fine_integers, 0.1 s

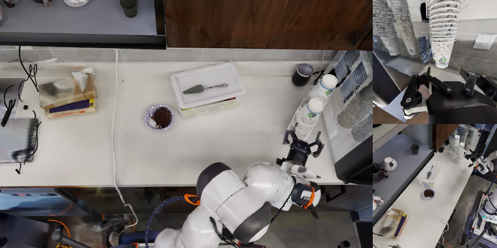R 472 -483 264, 87 -43 22, 43 90 3, 88. Camera -71 17 1384, 45 -1 -89, -2 -100 0
47195,-48313,26425,3272,13140,-3592,8798

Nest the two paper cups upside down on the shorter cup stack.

46730,-47522,28093,2967,13042,-3698,8819
